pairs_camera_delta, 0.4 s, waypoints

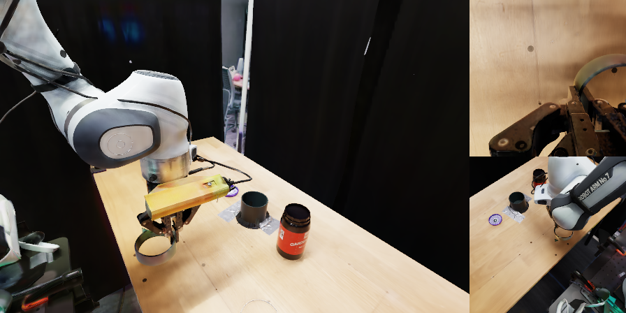R -137 178 516, -5 89 45, -84 21 -50, 4. Camera 487, 4 -89 -46

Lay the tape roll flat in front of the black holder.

position x=+89 y=-12 z=+110 rotation rx=+4.3 ry=+3.4 rz=-5.8 grip=-3
